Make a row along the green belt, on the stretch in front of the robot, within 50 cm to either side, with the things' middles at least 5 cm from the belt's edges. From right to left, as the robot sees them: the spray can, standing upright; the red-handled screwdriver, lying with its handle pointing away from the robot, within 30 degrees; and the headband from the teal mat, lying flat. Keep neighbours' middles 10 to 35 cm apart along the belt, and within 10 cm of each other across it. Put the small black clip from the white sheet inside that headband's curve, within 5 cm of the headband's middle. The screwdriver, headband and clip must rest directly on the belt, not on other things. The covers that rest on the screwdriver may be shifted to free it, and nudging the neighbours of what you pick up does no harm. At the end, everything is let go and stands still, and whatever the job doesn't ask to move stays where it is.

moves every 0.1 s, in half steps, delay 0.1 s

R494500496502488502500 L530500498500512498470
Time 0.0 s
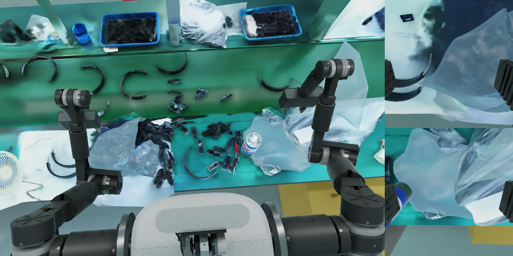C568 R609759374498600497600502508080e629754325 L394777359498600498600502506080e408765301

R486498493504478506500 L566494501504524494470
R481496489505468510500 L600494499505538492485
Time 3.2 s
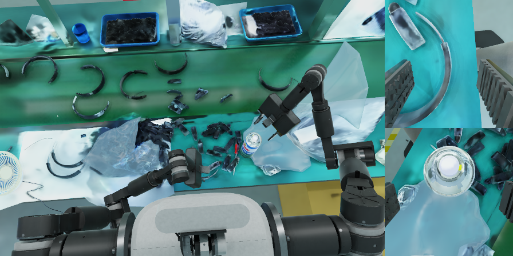C568 R578762353465591476444500583080e643753320 L517796316534594498497499400051e431777281

hold
R494524496 L502516498500500500483
R487546491 L502534498500500500483
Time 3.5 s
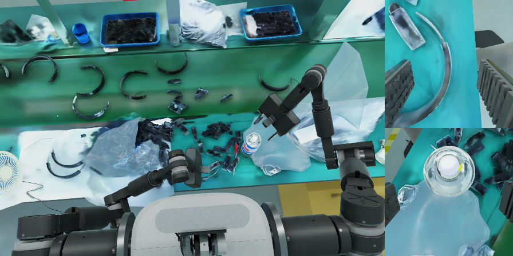C568 R577762353465591476444500583080e643753320 L517796316534594499497499400046e431777281

R487546487 L500542496500500502493
R489536489 L498544494e505516460
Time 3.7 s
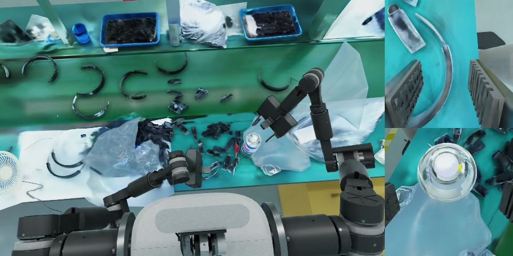C568 R576767352465591476444500583080e643755318 L518799316535594499497500400036e430778280

R489530491 L500534494e513516457
R489528489 L505526492
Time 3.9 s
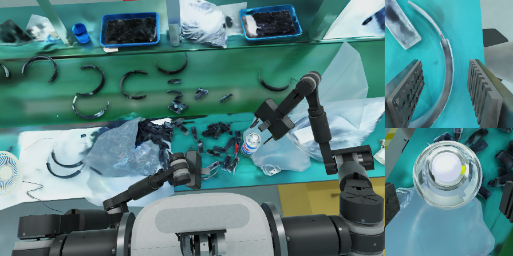C568 R575770351465591476444500583080e643757316 L517804315534594499497500400035e430779277

R491528489 L500522496
R491528491e509506487 L498522498
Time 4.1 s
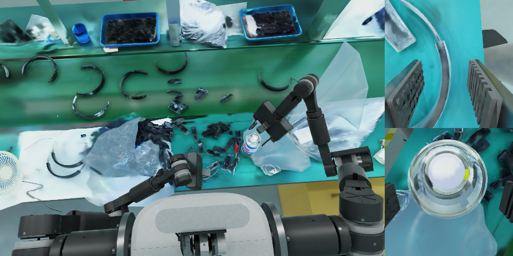C568 R573774350465591476444500583080e643758314 L518806315534594499497500400035e430780274

R489528491e509504489 L498520500e510508473
R491528491 L498518500e514508469
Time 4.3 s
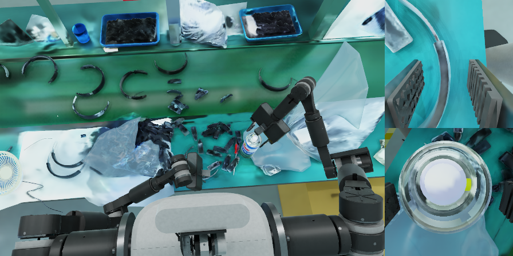C568 R572775350464590477444499583080e643759313 L518808315534594499497500400035e430780273

R491528489 L504514494
R491528489 L502512498
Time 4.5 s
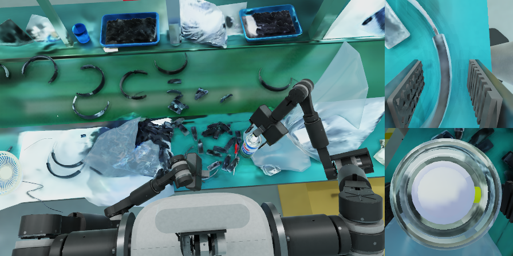C568 R571779349465591476444500583080e644760311 L517810315534594499497500400035e432781270

R494516494 L500508500
R498504498
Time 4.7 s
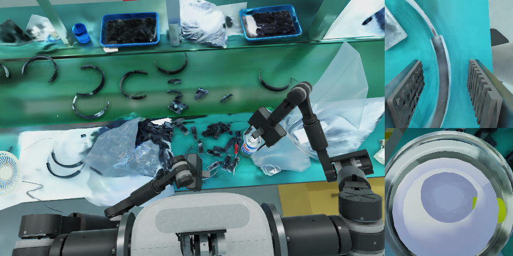C568 R570781348465591476444500583080e644761311 L518811315534594499497500400035e432781270

hold
hold
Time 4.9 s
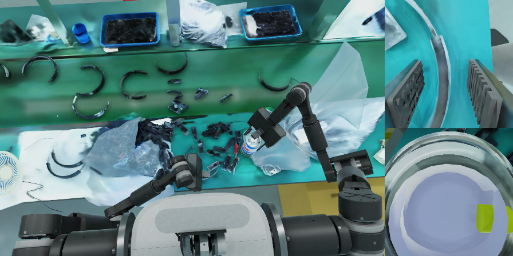C568 R570781348465591476444500583080e644761310 L518811315534594499497500400035e432781270

hold
R500502498500498500470 L500500500500500500465
R500502500500498500470 L500500500500500500465
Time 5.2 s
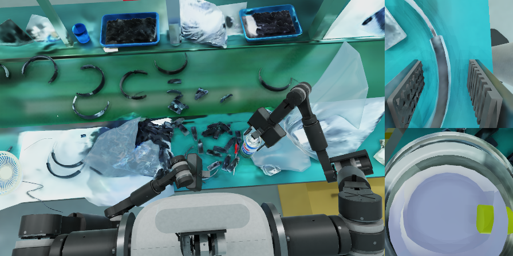C568 R570781348465591476444500583073e644761310 L518811315534594499497500400027e432781270

R500500500500500500485 L500500500500500500481
R500500500500500500485 L500500500500500500489
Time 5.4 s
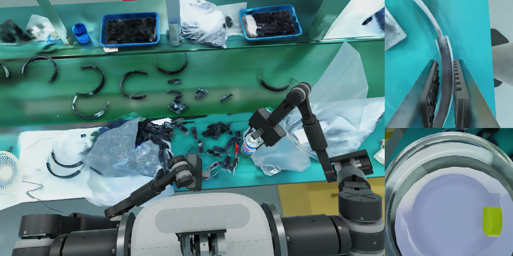C568 R570781348465591476443500582066e644761310 L518811315534594499497500400011e432781270

R500500500500500500484 L500500500500500500490
L500500500500500500490
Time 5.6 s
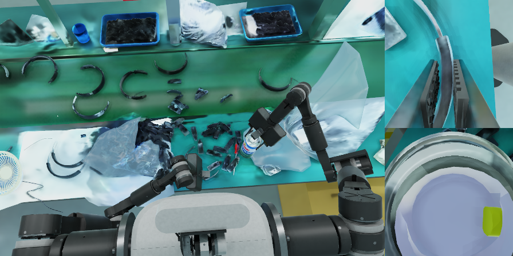C568 R570781348465591476443500582066e644761311 L518811315534594499497500400011e432781270

R500470500 L500476500
R500438500 L500452500
R498416504 L502434502
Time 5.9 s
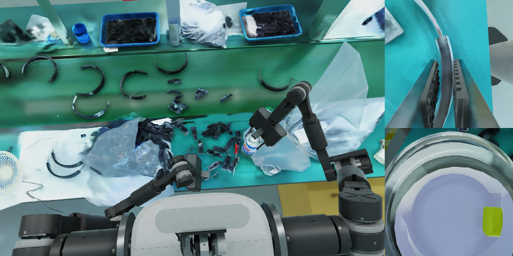C568 R570778347465590475444501583066e643760312 L517809314533594498497499400011e432781270

R498410504 L504426502
R498442506 L506454502
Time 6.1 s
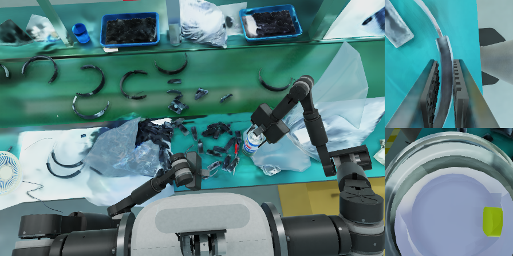C568 R570769347465590475444501583066e642757316 L517802314533595498497499400011e435780272

R498482506 L506484502
hold
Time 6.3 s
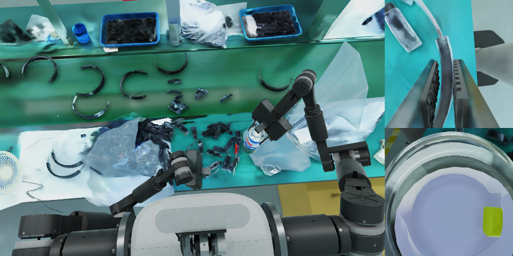C568 R570764348465591476444500583066e640755319 L518798315534594498497499400011e437779273

hold
R500494522500510500490 L490494531500488500490
R501490544500520500490 L480490563500476500490
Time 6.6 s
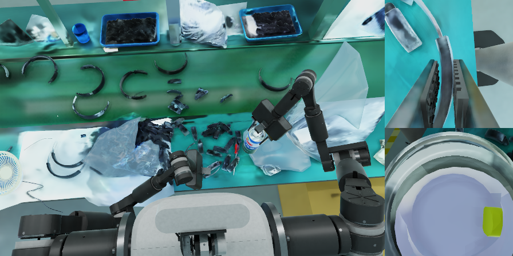C568 R570764348465591476445500583066e640755319 L517798316534594499499499400011e437778274

R501486568500532502490 L471484596500462498490
R502484584500540502490 L466478616500454498490
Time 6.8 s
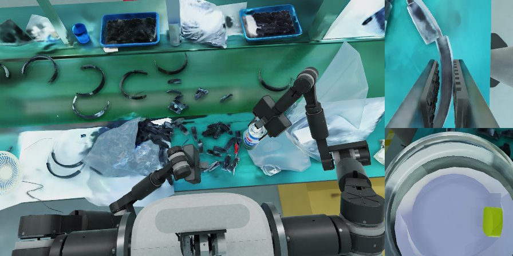C568 R570763354463591480453500588066e640754320 L515797323534594503510499400011e437778275

R504484592500544500490 L463476622500454500490e490474563
R503484598500548500490 L463476626500452500490e481468575
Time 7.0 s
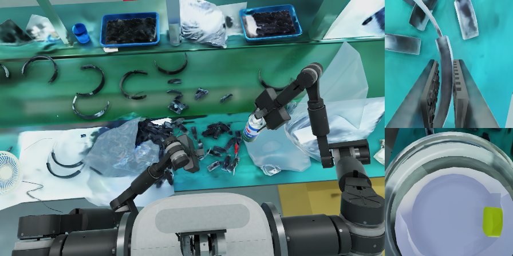C568 R571762364460590486468500595066e639753322 L511794336534594508527499404011e438776280

R505486599500550500490 L457476629502452502490
R509492597500552500490 L459476623502454502490
